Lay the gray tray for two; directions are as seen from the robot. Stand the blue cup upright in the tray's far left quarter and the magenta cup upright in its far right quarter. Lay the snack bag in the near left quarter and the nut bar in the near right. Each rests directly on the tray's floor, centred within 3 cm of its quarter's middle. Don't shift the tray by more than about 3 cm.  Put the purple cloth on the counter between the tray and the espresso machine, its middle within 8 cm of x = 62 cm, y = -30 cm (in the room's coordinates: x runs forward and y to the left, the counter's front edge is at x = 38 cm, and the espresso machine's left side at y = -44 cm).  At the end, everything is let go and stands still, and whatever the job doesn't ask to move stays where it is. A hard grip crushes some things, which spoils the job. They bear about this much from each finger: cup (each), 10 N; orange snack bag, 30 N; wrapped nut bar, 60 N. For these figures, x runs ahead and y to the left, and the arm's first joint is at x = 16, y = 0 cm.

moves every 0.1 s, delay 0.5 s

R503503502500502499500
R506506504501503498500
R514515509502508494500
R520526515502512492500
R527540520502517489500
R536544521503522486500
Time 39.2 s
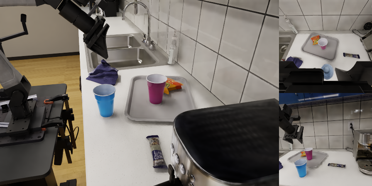C530 R473564438571568519526500403073

R545546522503526483500
R549546522503528481500
R550544522502530478500
R550541522501531475500
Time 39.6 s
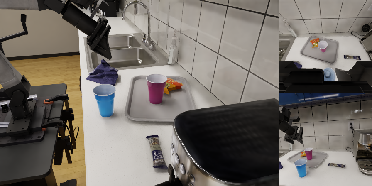C530 R477567442576563516521500402073

R550540522500532474500
R547540520499532474500
R543536516500529476500
R540529513501525476500
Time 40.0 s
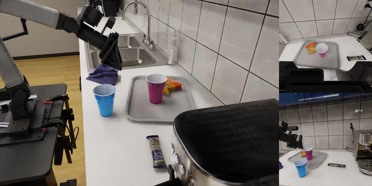C530 R488582451585552501502498400073

R530524505502518481500
R520526500502513486500
R510522497501508492500
R506519496500505496500
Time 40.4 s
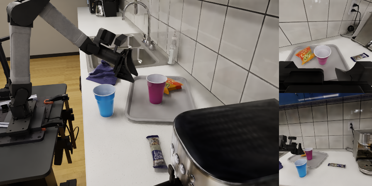C530 R502601460590535475476493403073

R503513496499503498500
R501510497
R499511497
R498513496497501502500
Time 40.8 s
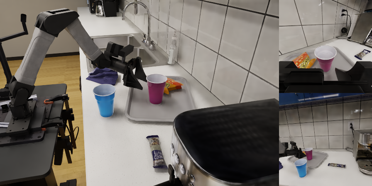C530 R512611464590520461460500408073

R498515496496501503500
R497515496496501503500
R497514496496501503500
R498509497497501502500
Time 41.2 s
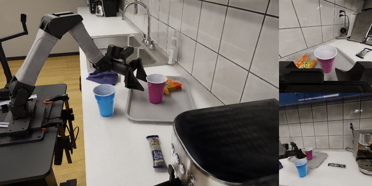C530 R513611464590517460458505409073

R499503498
hold
hold
hold
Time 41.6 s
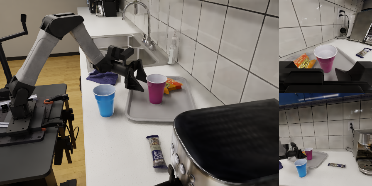C530 R513613464590517459458503409073

R505504498
R510508496
R517514494
R522518490
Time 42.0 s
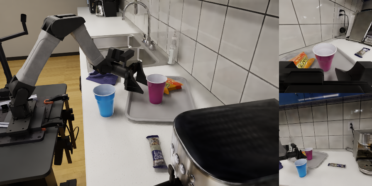C530 R512615463589517458457501410073

R524516489
R523512492501497500500
R521506497502496500500
R519502500502495499500
R517502501502495500500
R515503499501496500500
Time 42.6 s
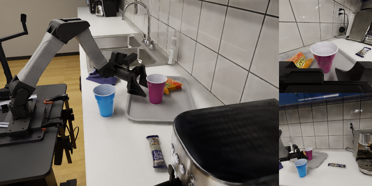C530 R517619460588517455455500411073

R513505499501496501500
R511505499500497501500
R508504501501497501500
R505504502501496501500
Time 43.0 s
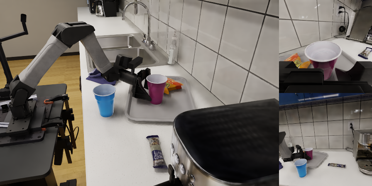C530 R522621457588517455454500411073

R503503502501496501500
R503504502501497501500
R503504501501497501500
R503504501500497501500
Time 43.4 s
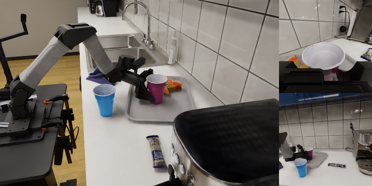C530 R525621456588516455454500411073

R502503500
R501503500
hold
hold
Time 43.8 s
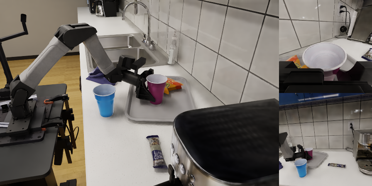C530 R526621457588516456455501411073

hold
hold
hold
R499500500500500500494
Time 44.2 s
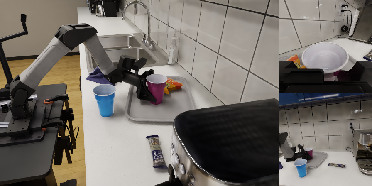C530 R527622457589517458457501410073

R499500500500500500494
hold
hold
hold
hold
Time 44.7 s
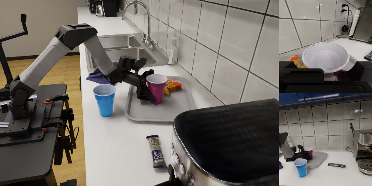C530 R527622457589517458457501409071

R499494499
R499487499
R499474499
R499461499
R498457499
R500456500
R500466500
R498479499
R497487498
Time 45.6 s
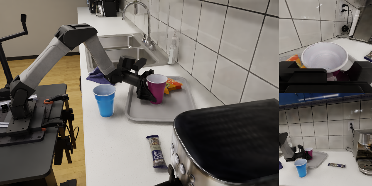C530 R526622457589517458458500409066

R498486498
R498485499
R498485499
R499485499
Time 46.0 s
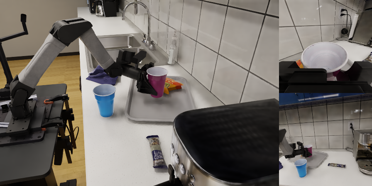C530 R527614457590516458458502409066

R500488500
R499494500
hold
R499504499
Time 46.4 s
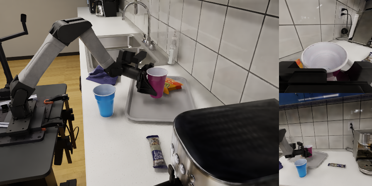C530 R526614457589517458458500409066

R499503500
hold
hold
R505502497
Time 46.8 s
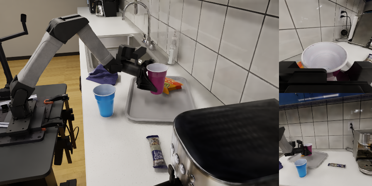C530 R527609457589517458458501409066

R510502493
R524502483
R538503473
R549503468
R552510468
R542527477498498503500
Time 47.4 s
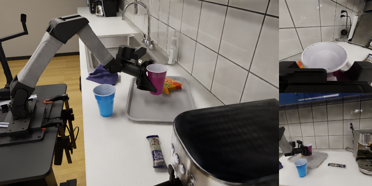C530 R526610457589517458458500409066

R532539486497497504500
R520548496497496505500
R513550501498496504500
R508540504499497502500
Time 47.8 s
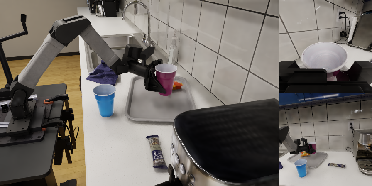C530 R537605447589515456455504411066

R508528506
R508514506501499497500
R510505506502499496500
R509503506502499495500
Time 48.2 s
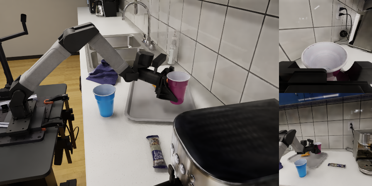C530 R547613439588516456455501411066

R508504506502499496500
R507506505502499496500
R507506505501499497500
R505506504501499497500
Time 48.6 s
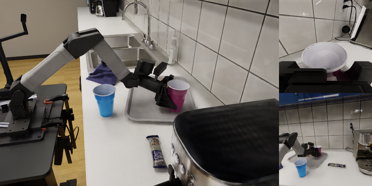C530 R546621440588520457456497410066

R502506503
R501503501
hold
hold
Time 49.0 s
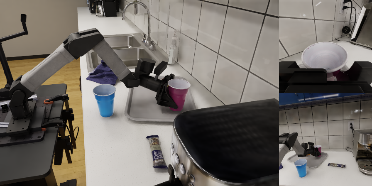C530 R547620440588519457456498410066

hold
hold
hold
hold
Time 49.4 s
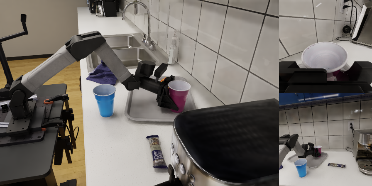C530 R548622441589517458457500410066

R500501500500500501507
R500501500500500501507
R500501500500500501505
R499502500
R498503500
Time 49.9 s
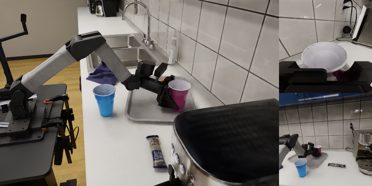C530 R549622441589517458457501410066

R498502499
R496498501500500502500
R493494502501500504500
R488488504502500506500
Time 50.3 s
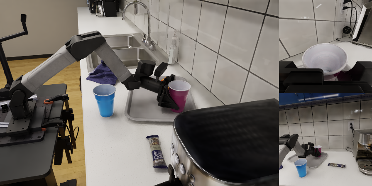C530 R549621441589516458457501410073

R485480504503501507500
R477464509505500506500
R472450514506500505500
R464440520506500504500
R459439523506500504500
R449452522505493506500
R441467518503486509500
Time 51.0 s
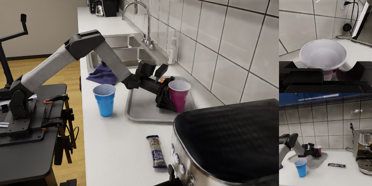C530 R546623440587523457457497410073

R442485515502477511500
R450495517502470511500
R465498524501465510500
R476497529500462509500
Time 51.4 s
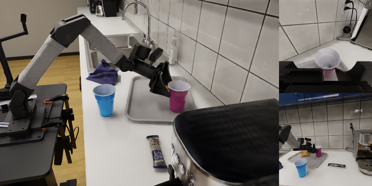C530 R538607448588528462460500408073

R489494534499460508500
R495493532498459508500
R506492536497459508500
R517489542497459507500
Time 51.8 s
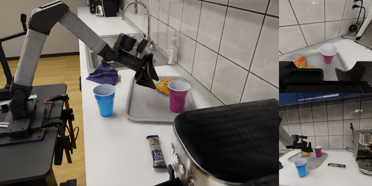C530 R522603453591538482480500402073

R523494544496462506500
R518510540494465509500
R507521528493472511500
R501523519493479511500
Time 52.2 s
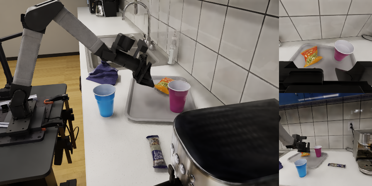C530 R519604462587548515518499402073

R496518509494486510500
R496512504495490507500
R496508499497494505500
R495507496497497504500
